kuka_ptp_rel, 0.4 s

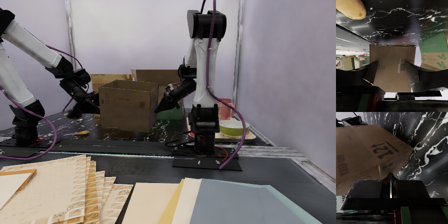R joints 10 90 50 -42 -57 -2, 206 -121 97, -7 84 -54, 26 -51 -82, 0. L joints -19 68 33 -35 39 -113, 180 103 101, 5 -68 -73, 99 -3 10, 86. Camera -557 -257 250, 97 12 -20, 12 -99 0

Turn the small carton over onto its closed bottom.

R: PTP_REL {A1 -0.24, A2 4.41, A3 -4.29, A4 5.43, A5 1.11, A6 -0.05}
L: PTP_REL {A1 -0.68, A2 5.74, A3 -1.30, A4 3.35, A5 -1.76, A6 0.17}
L: GRIP(86.8)
